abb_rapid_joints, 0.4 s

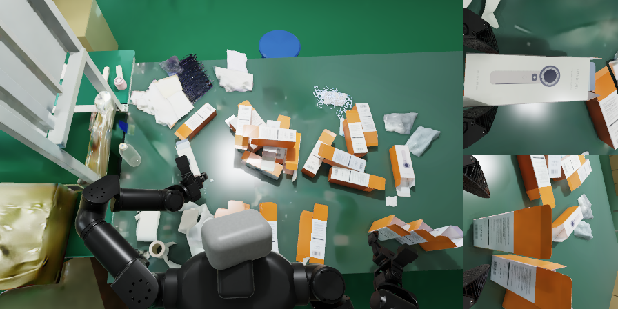R joints 79 -19 -50 -129 -69 12 -12, 142 -628 155, 62 -49 -61, -62 -78 -1, 92. L joints -94 47 -130 -124 136 -27 60, 452 171 107, 49 7 -87, 30 -95 9, 68. Camera 21 3 1362, 40 -1 -92, -4 -100 -1
T_ROB_R: MoveAbsJ [78.5,-18.5,-50.4,-128.6,-69.3,11.7,-11.7], vmax, fine, tool0;
T_ROB_R: g_MoveTo 91.8;
T_ROB_L: MoveAbsJ [-94.4,47.3,-129.6,-123.8,136.4,-27.3,60.4], vmax, fine, tool0;
T_ROB_L: g_MoveTo 67.5;

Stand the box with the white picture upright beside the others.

T_ROB_R: MoveAbsJ [83.4,-15.9,-51.3,-132.3,-70.1,10.3,-11.0], vmax, fine, tool0;
T_ROB_R: g_MoveTo 92.4;
T_ROB_L: MoveAbsJ [-97.4,52.6,-132.4,-128.8,129.8,-26.4,59.0], vmax, fine, tool0;
T_ROB_L: g_MoveTo 26.6;
